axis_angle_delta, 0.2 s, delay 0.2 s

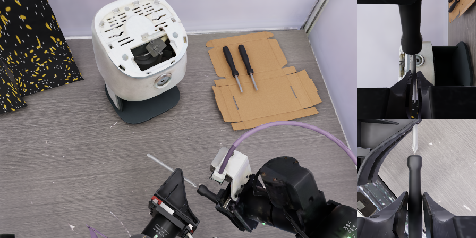R 167 -134 210, 42 60 -68, 82 -57 0, 19. L 221 -51 203, 79 -61 -2, 0 2 -100, 6. Camera -2 2 866, 47 -7 -88, -3 -100 7

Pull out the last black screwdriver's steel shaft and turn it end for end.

right rotation: -0.29 0.14 0.95 0.1; gripper: 0.0
left position: -0.4 -0.9 0.0; rotation: -0.05 -0.01 -1.00 3.6; gripper: 0.0
